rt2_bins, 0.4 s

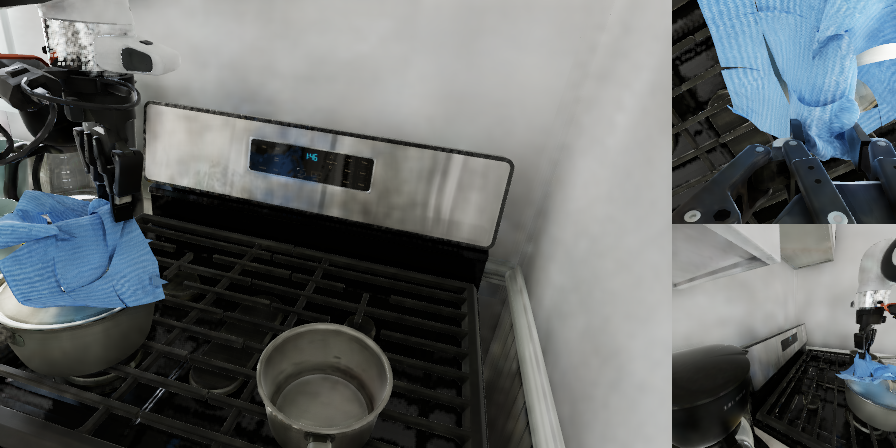R 466 -149 230, 0 0 -100, 29 96 0, 35. Camera 124 -605 474, 83 35 -43, 43 -90 10

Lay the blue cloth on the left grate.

0 138 132 180 128 127 129 255
